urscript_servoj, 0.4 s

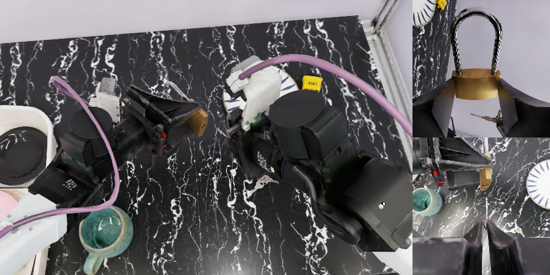R joints 36 73 82 -42 0 6, 285 -86 324, 68 50 -54, 55 -83 -8, 6. L joints -34 90 60 15 13 -88, 364 -22 266, 66 -71 -25, 19 -18 97, 57. Camera 55 -33 847, 41 -2 -91, -9 -100 -1
servoj([0.6358, 1.2697, 1.4320, -0.7340, 0.0032, 0.1076]) # right
rq_move(238) # right
servoj([-0.5992, 1.5743, 1.0463, 0.2582, 0.2221, -1.5316]) # left
rq_move(88) # left

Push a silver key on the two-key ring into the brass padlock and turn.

servoj([0.6355, 1.2802, 1.4382, -0.7205, 0.0009, 0.1059]) # right
rq_move(255) # right
servoj([-0.6115, 1.5352, 1.0465, 0.3637, 0.1975, -1.5622]) # left
rq_move(208) # left
